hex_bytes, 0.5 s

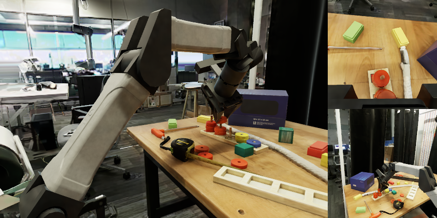R 176 167 647, -13 70 70, 90 -21 38, 32. Camera 234, 0 20 98, 100 2 0

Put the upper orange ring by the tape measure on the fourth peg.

7F87FD80A8057FC804C10
